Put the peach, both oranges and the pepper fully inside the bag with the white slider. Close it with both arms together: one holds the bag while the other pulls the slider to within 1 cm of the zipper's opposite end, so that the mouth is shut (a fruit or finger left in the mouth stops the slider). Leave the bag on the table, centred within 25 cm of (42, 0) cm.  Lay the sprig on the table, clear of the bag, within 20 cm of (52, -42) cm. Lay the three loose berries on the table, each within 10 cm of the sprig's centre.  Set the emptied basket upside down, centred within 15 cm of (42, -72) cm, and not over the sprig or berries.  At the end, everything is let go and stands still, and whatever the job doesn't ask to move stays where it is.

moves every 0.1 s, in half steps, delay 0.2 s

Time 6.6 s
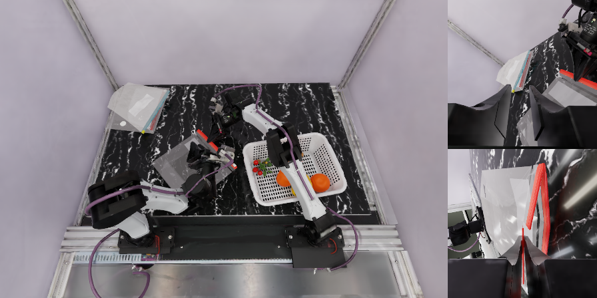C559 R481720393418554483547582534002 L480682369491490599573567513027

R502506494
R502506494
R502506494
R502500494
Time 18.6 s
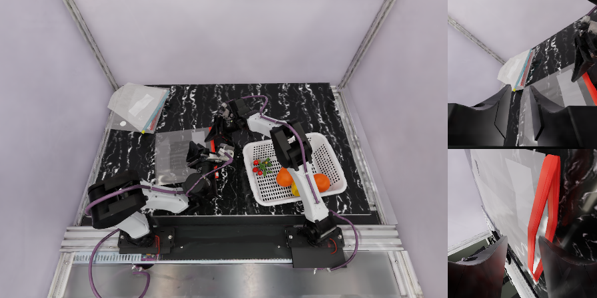C559 R481722393419559501559581503044 L479681369488491599573566515027

hold
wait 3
R502500498500500502460
R502500498500500502460
R502500498500500502468
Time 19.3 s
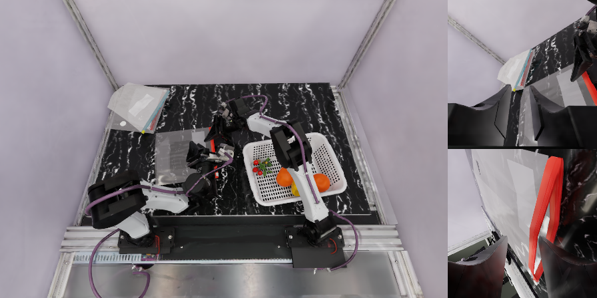C559 R480722393419558501558581503038 L479681369488491599573566515027

R502500496
R502502496
R504502494
R504502494
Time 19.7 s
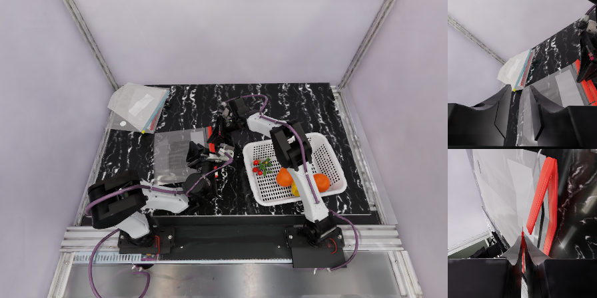C559 R480721393418558502558581504002 L479681369488491599573566515027

R504502494
R502496496
R500490498
R500478498
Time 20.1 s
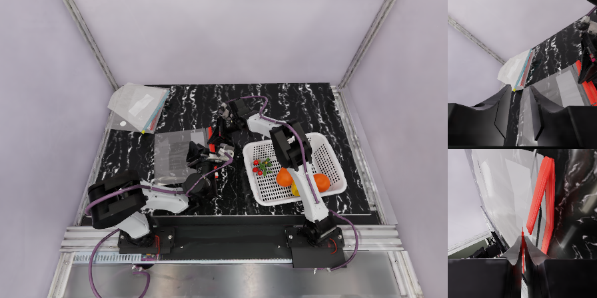C559 R481723392419558501558581503002 L479681369488491599573566515027

R500468498
R500458498
R500446498
R500448498
R498446502
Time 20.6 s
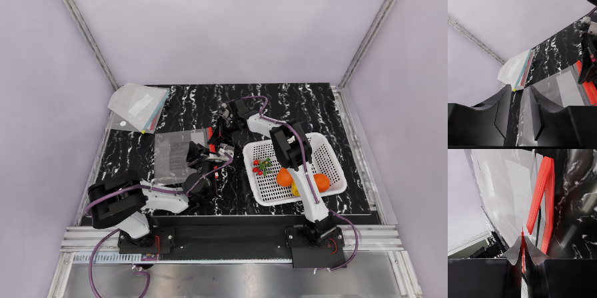C559 R481723392419559501559581502002 L479681369488491599573566515027

R496448504
R496454504
R494454506
R494454506
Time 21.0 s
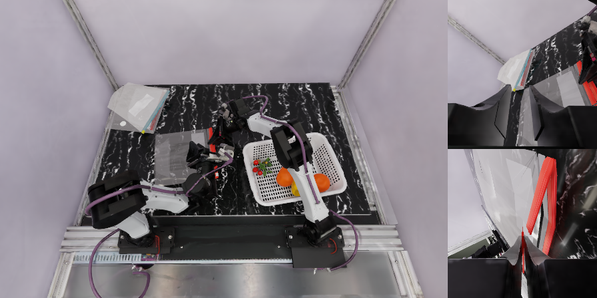C559 R481722391419559500559581501002 L479681369488491599573566515027

R494456506
R496466506
R498482502
hold
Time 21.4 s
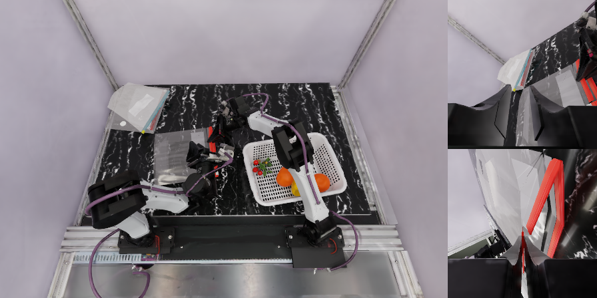C559 R481716392419558501558581503002 L479681369488491599573566515027

R500512498
R502514498
R502512498
R500512500
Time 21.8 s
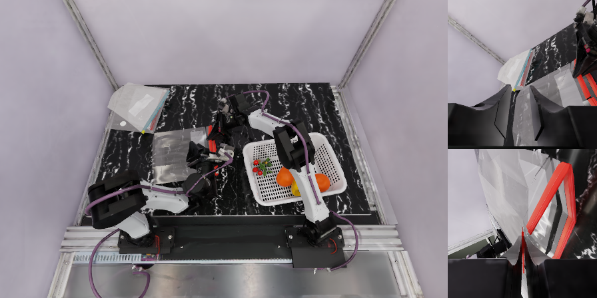C559 R480714392418557502557582504002 L479681369488491599573566515027

R500512498
R500512500
R502512500
R500512500
R500512500
R502464506498518494499
R504416516500534492499
R507382522502550490499
R509352526508558490499
R509356528508564492499
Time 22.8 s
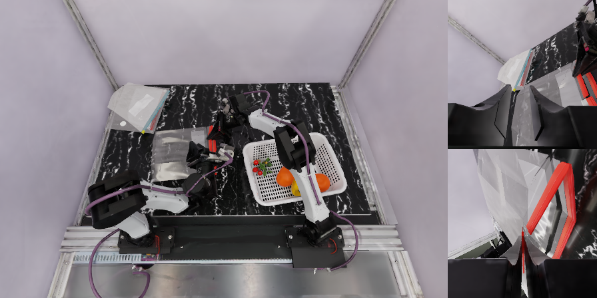C559 R480712393420559505559580497002 L479681369488491599573566515027

R513384530506570492499
R519430529500578490499 L498512518
R521458531498582490499 L497524538
R521464535500584494499 L498534556500502500500
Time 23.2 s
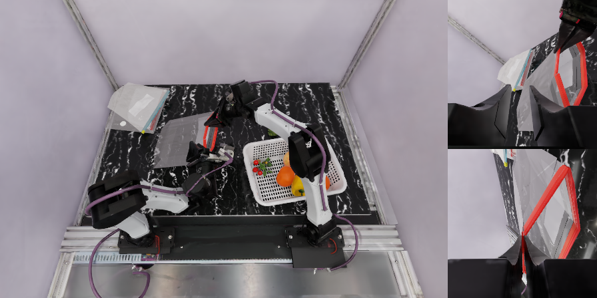C559 R480689395427561530558579482002 L480681369489491599574566515027

R521454539504584498499 L494536566
R521456537508566500499 L497522548
R521460535512546502499 L503508528
R521472529512530502499 L504496512502504496500
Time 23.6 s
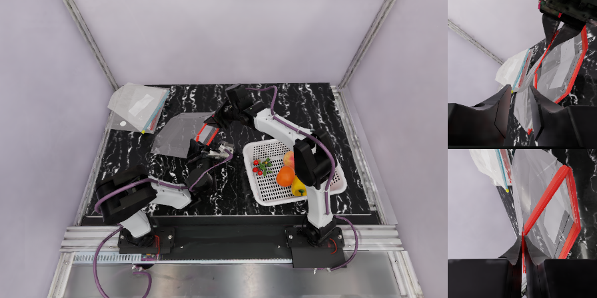C559 R479687397442566548553575461001 L478688377488491599572568514027

R519482524510520500499 L502494508
R516482518510514500499 L498494508
R514480516510512500499 L496494506
R512480512510508500499 L494494506
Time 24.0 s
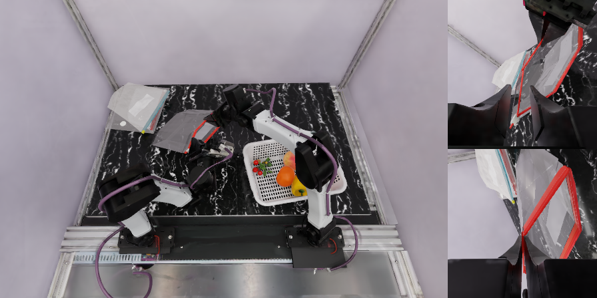C559 R479686399446565553550576457002 L480688377491491599573567513027

R508480508508506502499 L494496504
R504486506506502502499 L496498502
R502496502
R500504500
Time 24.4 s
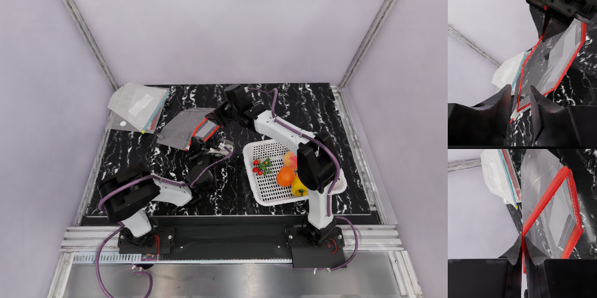C559 R481683401448563558548577458002 L480688378490491599573567513027

R500510498
R500508500
R500506498
R500506500
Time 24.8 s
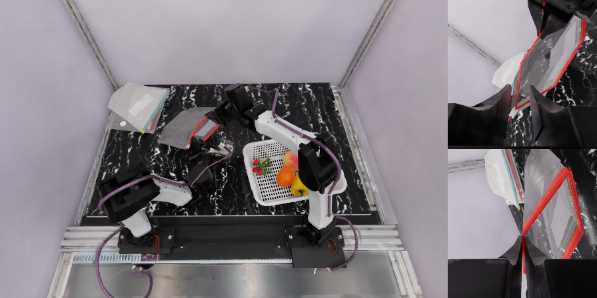C559 R481682401448562559547578459002 L479688378490491599573567513027

R500506500
R500506500
R500506500
R500506500
R500506500 L494498512500504500500
R500506500 L489498526500506502500
R500506500 L485500538500510504500
R500506500 L485502542500514504500
R500506500 L491504540500516506500
R500506500 L495506540500518506500
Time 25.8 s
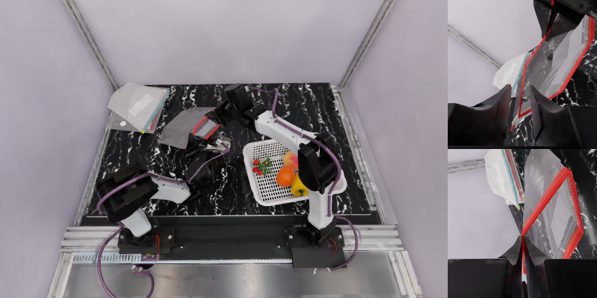C559 R481682401448562559547578459002 L476687383491490599573567513027

R500506500 L501508526498516506487
R500506500 L508510512498514504487
R500504500 L512510502498510504476
R500506500 L506508498500504502485
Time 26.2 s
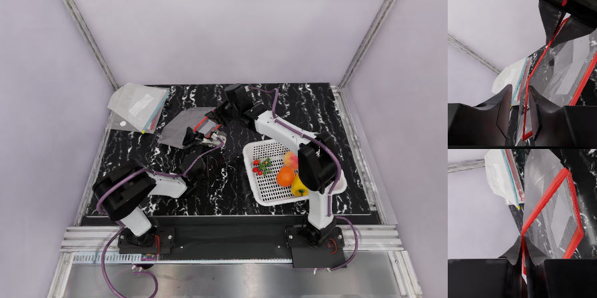C559 R481682401448562559547578459002 L476688388497491600572569509015

R502506500 L502508498500502500492
R504510498 L498504496
R504510498 L498506496
R504510500 L498506496
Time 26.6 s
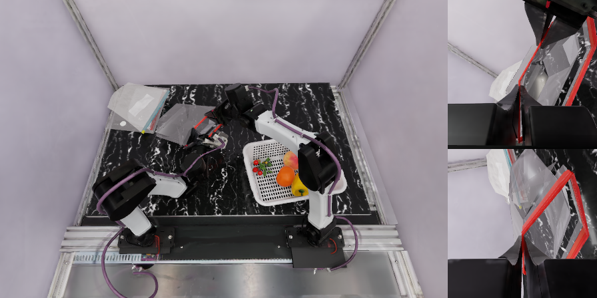C559 R480682401447561559547579460002 L477688388500491600572569507001

R504510500 L498506496
R504510498 L498504496
R502508498 L498504496
R502506498 L496502496
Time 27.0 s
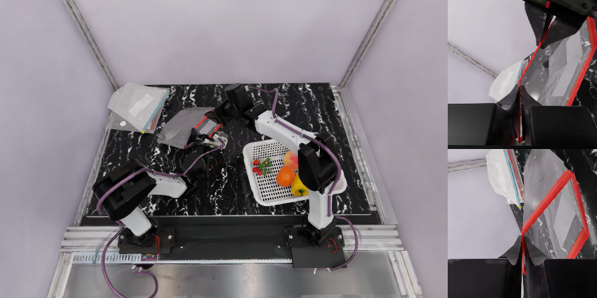C559 R480682401447561559547579460002 L477688388500491600572569506001

R502504498 L496500498
L494498498
L496496498
L496496500
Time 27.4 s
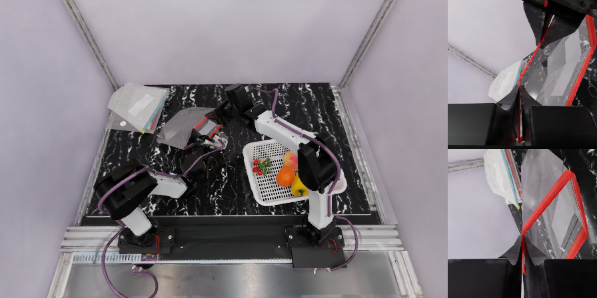C559 R481683401448562558547578459001 L477689388501491600572570506001

L496496500
L496496500
L498496500
R500500500500500498526 L498496500
R500500500500500498526 L498496500
R500498502500502500522
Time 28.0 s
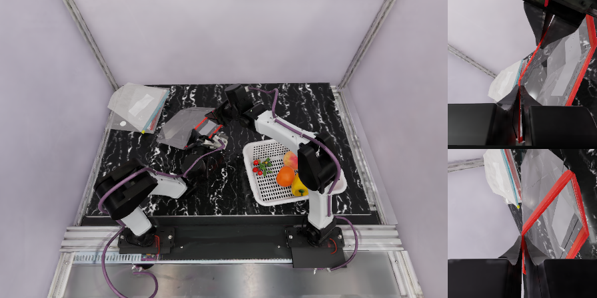C559 R481683401448563558548578459003 L477689388501491600572569506001

R494484508504502506500 L502506500
R492478510506502508500 L504508500496502506500
R492478510506502508500 L504508500496502506500
R492478510506502508500 L504508500496502506500
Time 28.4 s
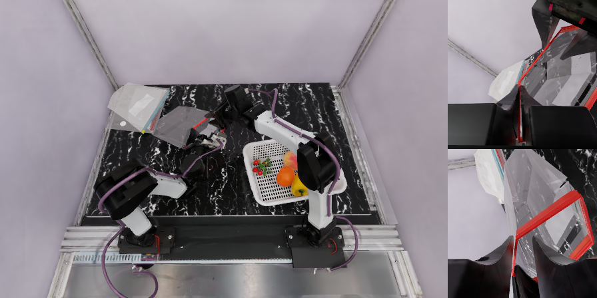C559 R482686399450566556551575457026 L476687388498489599574567509001

R518458498506502506509 L504508502496502506500
R544442485504502506509 L502506502496502506500
R575448462504504496514 L502504500
R598454435502504486508 L504502500
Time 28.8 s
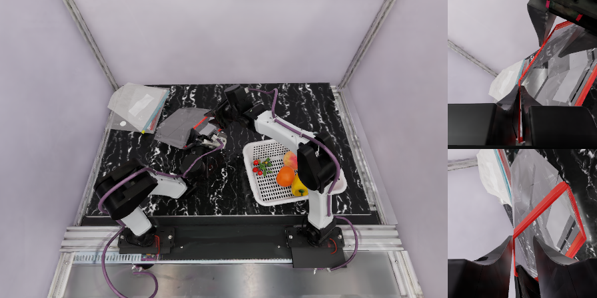C559 R482684400449565557549576458035 L476688388498490599573568508001

R617492405497504466510 L500496512500514498500
R625532391493506448506 L497494526502526494500
R637570384488510434509 L491492536504536490500
R645590380486512426506 L493492540504542486500
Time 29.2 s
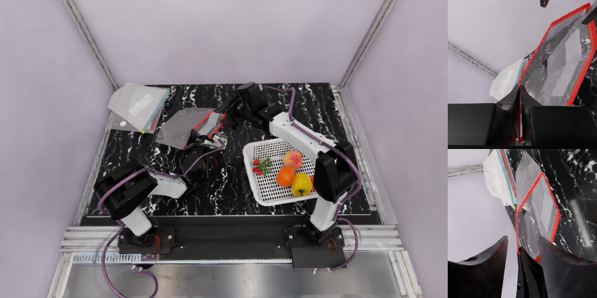C559 R494677394455565561551575458044 L476689388501491600571570506001

R651592378486512424509 L505494538504548484500
R651588374486510424506 L515492536504552484500
R653582374488510424509 L517492536504554484500
R657580376488512422506 L517490534504554484500
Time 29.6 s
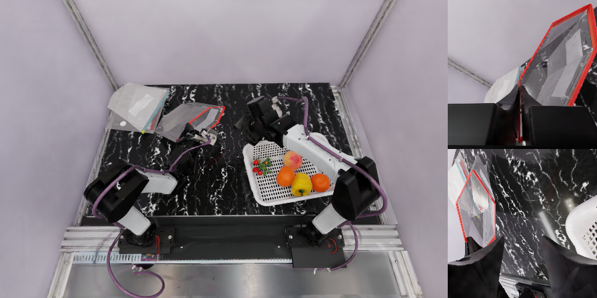C559 R515688378483578561569553451056 L471689395516490598574567495001

R659580376488512422509 L519488531504556484500
R663578378488514420506 L521488531504556484500
R667576377488514420509 L523484525504556484500
R669572377490516418506 L525478521506552484500
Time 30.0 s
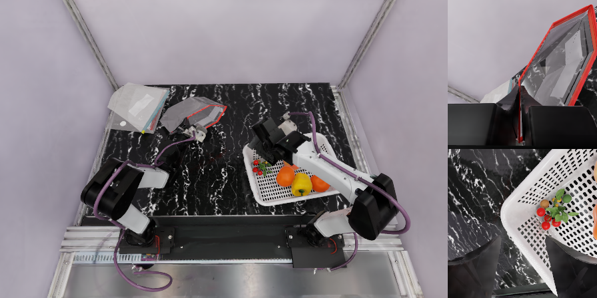C559 R531696365507581559578532447065 L470688399532489594575564482001

R630552408492512438500 L530462493508542486500
R592530439495510456500 L533450469508532488500
R557512468497508474500 L529454467508520490500
R541508477498506482500 L517460476508512492500
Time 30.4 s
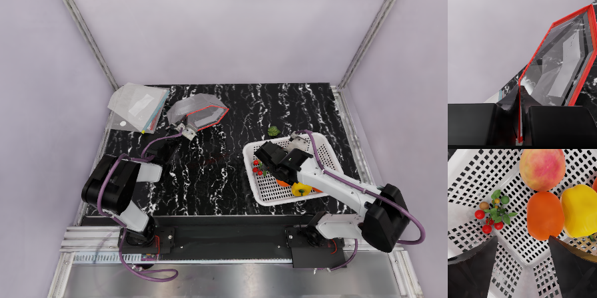C559 R550707350534576555582505443072 L471688400550489586572560466001

R535510477496504484500 L512482486504508494500
R533510477496502484500 L512504492498506496500
R529510479496502486500 L510504494498504496500
R522508483496500490500 L508504494498504496500
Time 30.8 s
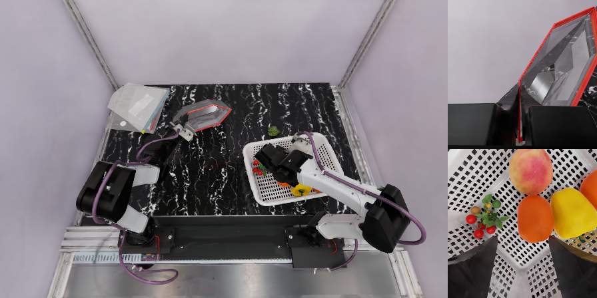C559 R552707350538575555580502441072 L472682398553484583572560466001

R510504490 L508502496
R504502496 L506500498
L504498498
hold
